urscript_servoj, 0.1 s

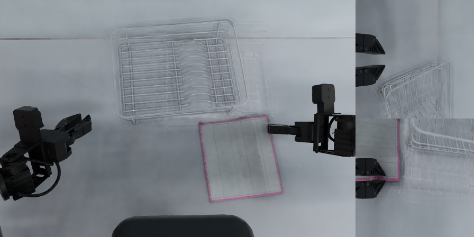R joints 24 -68 -19 -114 -107 62 -20, 358 -334 33, 29 35 -89, 12 -94 -33, 9. L joints 15 25 32 -144 87 87 34, 372 246 109, 64 -24 -73, -18 -97 16, 23. Camera 150 6 854, 29 -4 -96, -2 -100 4
servoj([0.4135, -1.1790, -0.3230, -1.9874, -1.8635, 1.0855, -0.3413]) # right
rq_move(234) # right
servoj([0.2550, 0.4388, 0.5658, -2.5146, 1.5177, 1.5150, 0.5898]) # left
rq_move(201) # left

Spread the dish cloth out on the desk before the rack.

servoj([0.3869, -1.1606, -0.2539, -2.0563, -1.9443, 1.0235, -0.4706]) # right
rq_move(255) # right
servoj([0.2210, 0.5913, 0.3389, -2.3994, 1.9953, 1.2753, 1.1327]) # left
rq_move(204) # left
